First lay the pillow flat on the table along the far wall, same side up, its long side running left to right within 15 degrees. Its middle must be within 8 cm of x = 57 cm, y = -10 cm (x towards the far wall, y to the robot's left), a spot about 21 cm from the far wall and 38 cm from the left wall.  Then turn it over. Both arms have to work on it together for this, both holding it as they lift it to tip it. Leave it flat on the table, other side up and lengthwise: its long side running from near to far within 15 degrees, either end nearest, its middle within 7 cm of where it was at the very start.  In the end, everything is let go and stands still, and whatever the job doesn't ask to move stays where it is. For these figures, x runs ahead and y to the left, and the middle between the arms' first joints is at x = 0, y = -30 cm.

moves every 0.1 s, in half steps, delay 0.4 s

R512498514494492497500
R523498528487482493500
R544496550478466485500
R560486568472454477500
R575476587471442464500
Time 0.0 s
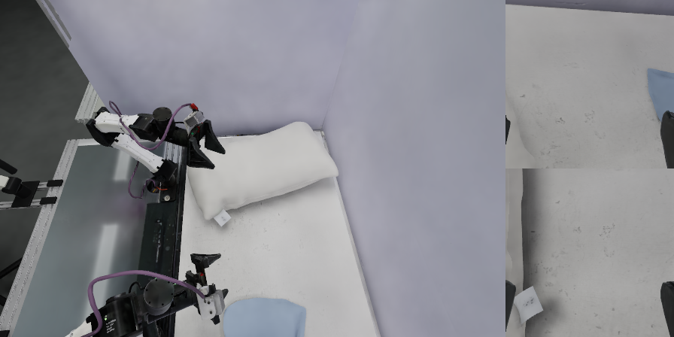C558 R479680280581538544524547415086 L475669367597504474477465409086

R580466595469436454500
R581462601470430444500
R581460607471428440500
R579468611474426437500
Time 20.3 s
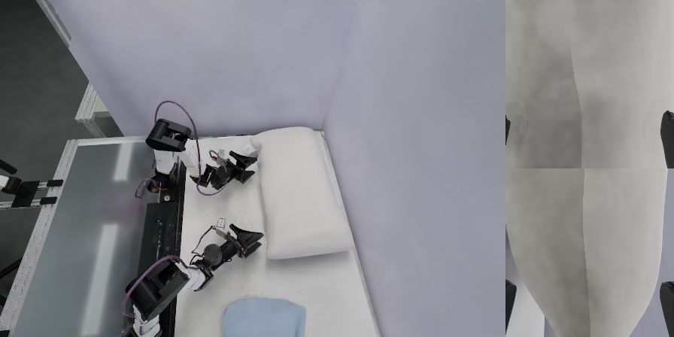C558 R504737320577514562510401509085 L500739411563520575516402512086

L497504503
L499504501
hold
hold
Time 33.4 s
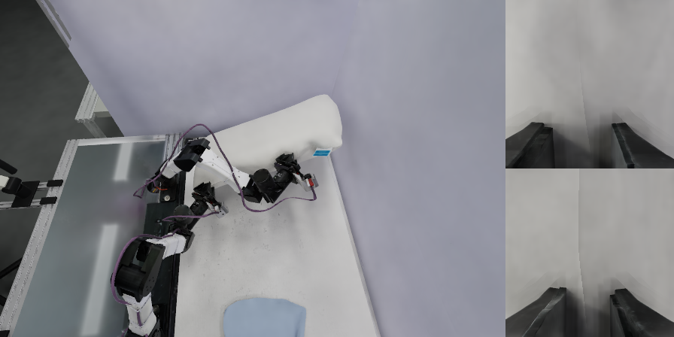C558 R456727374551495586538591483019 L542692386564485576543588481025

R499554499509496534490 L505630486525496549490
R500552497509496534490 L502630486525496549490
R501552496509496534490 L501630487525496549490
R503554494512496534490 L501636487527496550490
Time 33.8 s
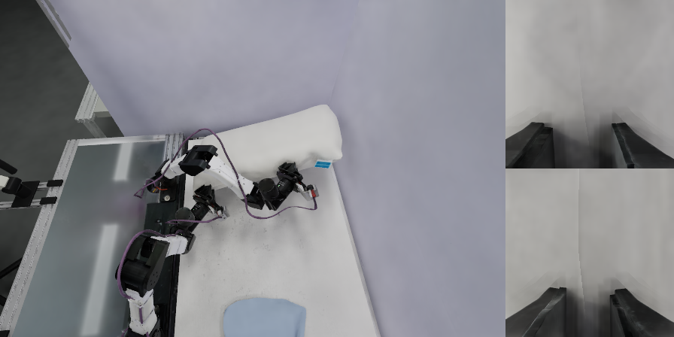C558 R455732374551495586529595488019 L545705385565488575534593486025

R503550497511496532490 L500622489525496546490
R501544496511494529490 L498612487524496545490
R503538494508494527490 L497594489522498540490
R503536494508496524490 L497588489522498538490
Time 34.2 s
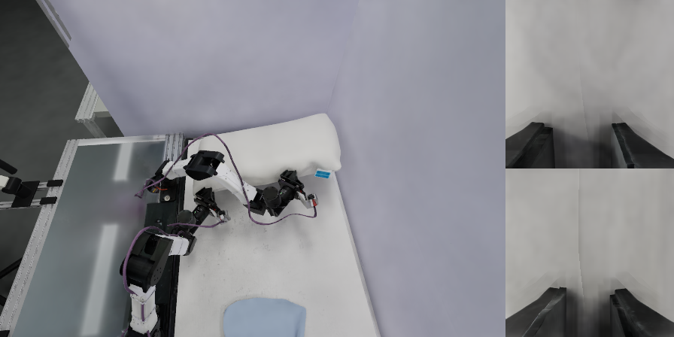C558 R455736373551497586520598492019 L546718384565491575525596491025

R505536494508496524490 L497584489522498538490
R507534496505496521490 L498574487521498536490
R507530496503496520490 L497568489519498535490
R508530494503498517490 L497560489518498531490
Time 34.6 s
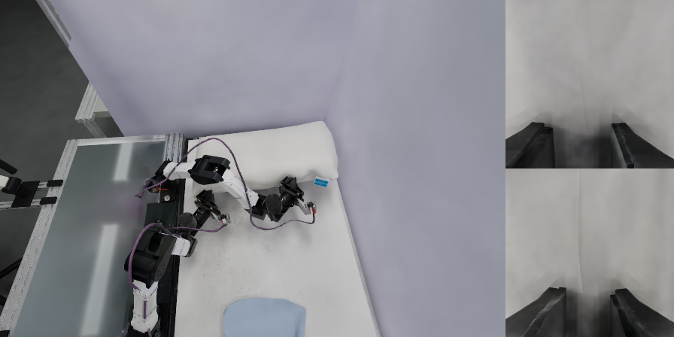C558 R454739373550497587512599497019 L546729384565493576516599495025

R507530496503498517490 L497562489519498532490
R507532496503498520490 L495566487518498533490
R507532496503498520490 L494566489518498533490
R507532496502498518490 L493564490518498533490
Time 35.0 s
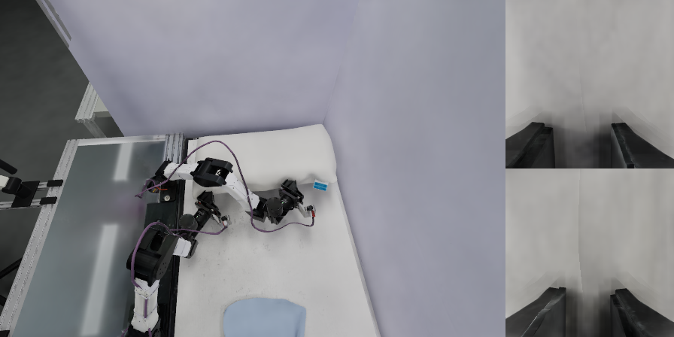C558 R454740373549497587508600499019 L547733384565494576513599497025

R507530496503498517540 L493558490518498531540
R507530496502498516540 L493556490516498529540
R507530496500498514540 L493550490516498529540
R508550497489500512530 L491556492518498533525
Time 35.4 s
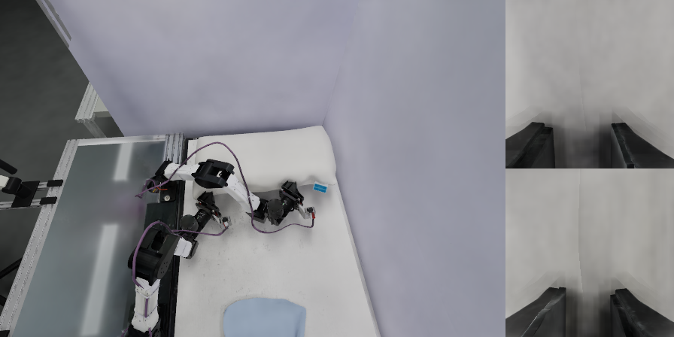C558 R454741372549496587505600501019 L547736384565494576510599499025

R508556497485500510526 L490564490521498539521
R508556497485500507517 L490566490521498539514
R504552498483500506500 L490562493519498538500
R500544500483500503500 L491550497518498533500
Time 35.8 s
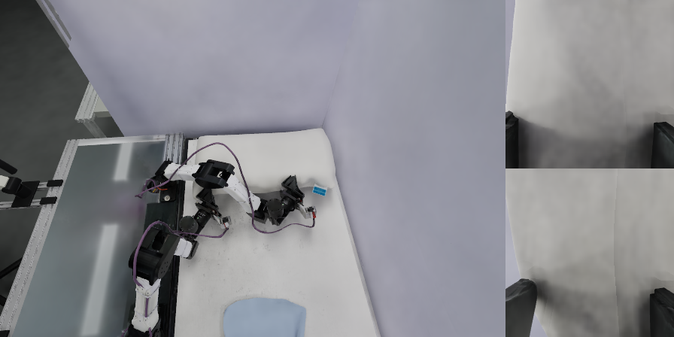C558 R454737372548491587502600509067 L548734383565493576514599497071

R499532501487500502500 L495532506512496525500
R497522500490500502500 L495518511509496517500
R499516501493500502500 L496514510505498510500
R499510501 L496510507503500506500
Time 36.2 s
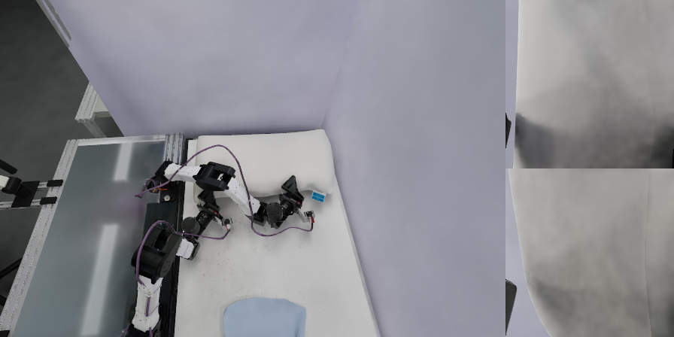C558 R455741372549495587499600507085 L547741381566495575505600502085

R500508500 L499510504
R501508499 L499506504
R501506499
R500506500
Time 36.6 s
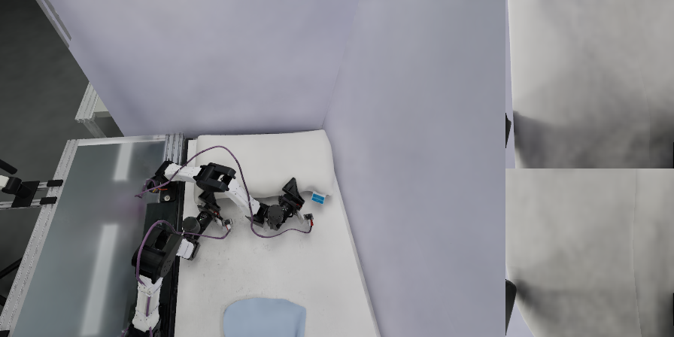C558 R455743372549497587498600505085 L546742381565497576498600506085

R500504500
R500504500 L503496503
L504496501
L503496500
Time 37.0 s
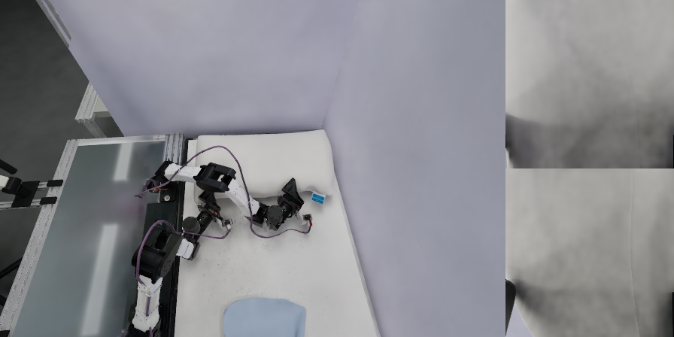C558 R455743372549498587498600504085 L546744381565497576496600507085

R500490500 L503496500
R500484500506500497500 L503496500
R500484500506500497500 L503496500
R500484500506500497500 L501496499
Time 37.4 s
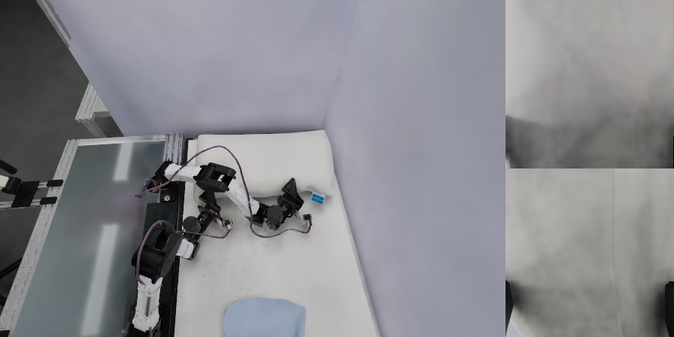C558 R455746372549502587497600500085 L546744382565497576496600507085

R505484491504504498500 L511496488498508496500
R511484483503508497500 L521496475498514496500
R520486464500514500500 L534496455497526497500
R530480451499520501500 L544496437497538497500
R538474440497524503500 L546496422497546500500
R545472432497528506500 L544492410497552503500
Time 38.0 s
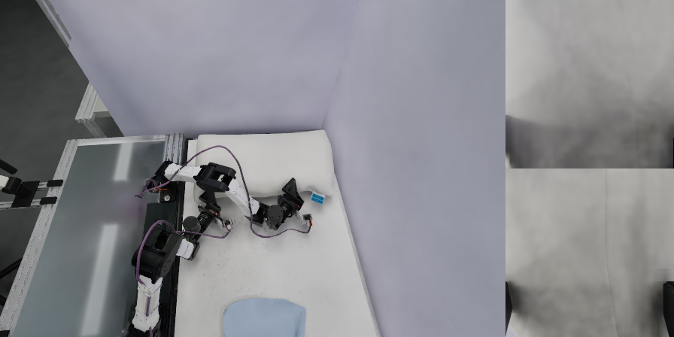C558 R455747371549502587497600499085 L546743381567497574497600507085

R546468428495526509500 L533476401496554507500
R543466422493524513500 L523456400495556511500
R539466427493520513500 L510424413492550512500
R532468437493518513500 L509394426490542507500
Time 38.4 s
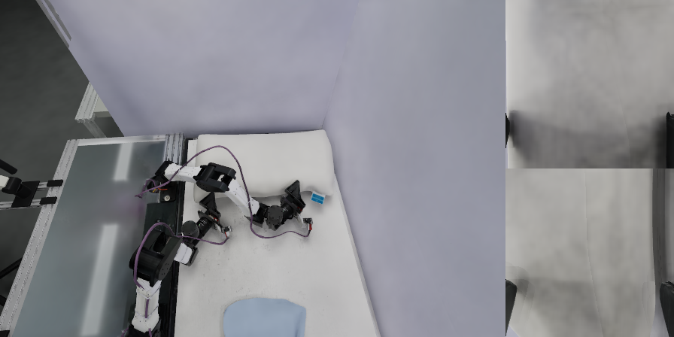C558 R458747363555506583496600495084 L552744375578498563498600506085

R524480448492514512500 L507390438489534503500
R516492457492512512500 L503408448490528505500
R515498464490510510500 L495434456495522509500
R513498469493508510500 L492452462497518509500
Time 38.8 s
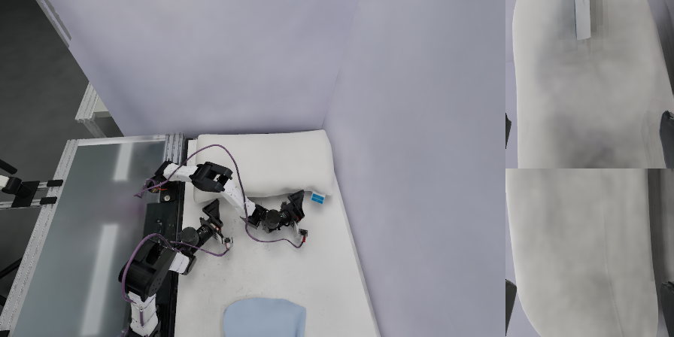C558 R464741352563510577492599493084 L554742364590505544492599506085

R511496474495506509500 L489454465499514507500
R509496476496506507500 L488452469496512504500
R507496481497504506500 L488446472496510502500
R505496483497504506500 L488440475494510500500
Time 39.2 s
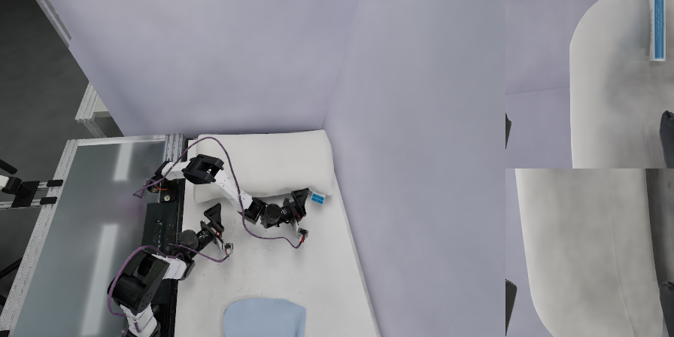C558 R465740348565515575489599490084 L556733360594508534490599503085

R505494483499504504500 L488438475496510499500
R504490484500504506500 L488440475496508499500
R504490487 L488448478496506499500
R503492491 L488454478496506496500
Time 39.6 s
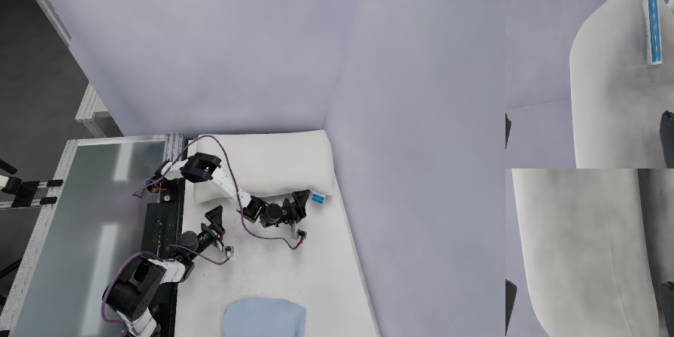C558 R466739345566518573487598488084 L556732358594512531486599503085

R501496493 L490456479496504496500
R501498493 L488454481496504493500
R501496493 L488452481496504493500
R501496493 L488452481496504493500
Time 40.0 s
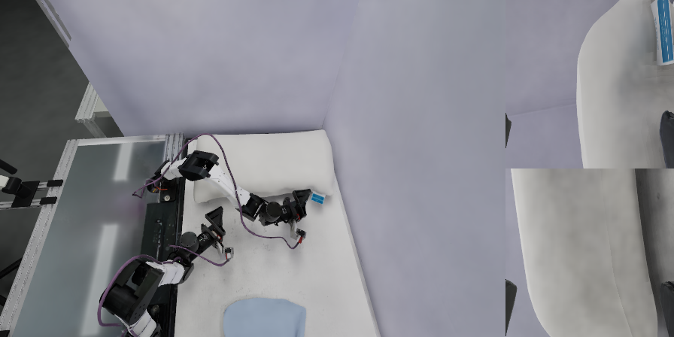C558 R467738344566518573487598487084 L555730357595514529484599503085

R501494496 L491456483496502493500
R503496497 L493468490
L497490500
L500506506
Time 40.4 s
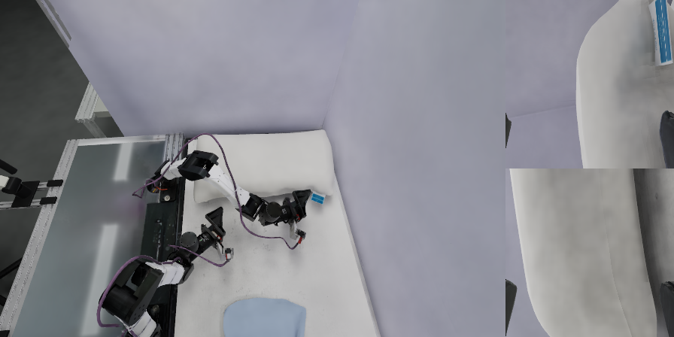C558 R466739343566519572486598487084 L555729356595514528485599503085

L500512506
L502510504
L502510504
L502508504
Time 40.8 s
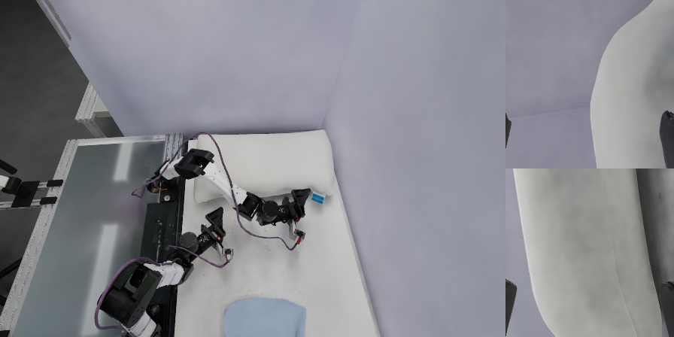C558 R467738343567519572485598488084 L554723354596511526488599501085

L502508504
L502508504
L502508504
L503508503
L501508501
L501506501
L500506500
L500508500
L501506499
L500506500
L501506501
L500506500
L500506500
L501504499
hold
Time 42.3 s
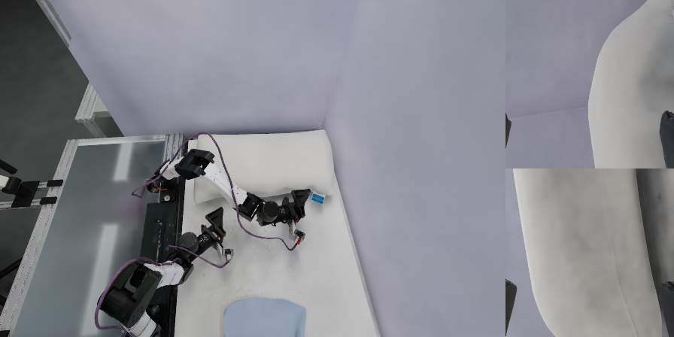C558 R467738343567519572485598488084 L554724354596512526487599502085

done
